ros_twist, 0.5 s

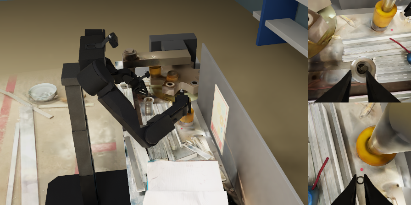R 448 26 107, 11 48 -87, 98 -21 1, 13. L 272 200 154, 66 -6 -75, -8 -100 0, 24. Camera 68 -1545 1286, 12 82 -56, 99 -14 0

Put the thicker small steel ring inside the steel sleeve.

right_twist: {linear: {x: -0.081, y: 0.054, z: 0.049}, angular: {x: 0.05, y: -0.01, z: -0.03}}
right_gripper: {position: 0.000}
left_twist: {linear: {x: -0.008, y: 0.037, z: 0.007}, angular: {x: 0.00, y: -0.01, z: 0.00}}
left_gripper: {position: 0.025}
